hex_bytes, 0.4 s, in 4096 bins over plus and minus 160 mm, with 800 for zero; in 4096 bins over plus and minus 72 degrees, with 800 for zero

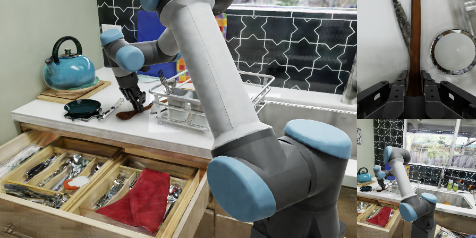R -153 484 1123, 23 95 20, 71 -3 -70, 21. Camera 749, 0 43 90, 100 0 0

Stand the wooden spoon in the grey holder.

8067FF7E0800800800FFB
